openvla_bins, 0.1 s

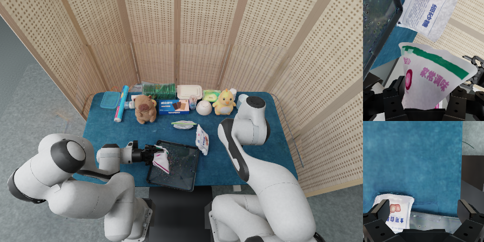R 265 102 986, -2 53 85, -2 85 -53, 85. L -114 190 1083, 99 0 14, 8 -84 -53, 50. Camera 1201, 2 -49 -87

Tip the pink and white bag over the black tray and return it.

128 128 128 128 128 128 255 128 127 128 167 128 133 147
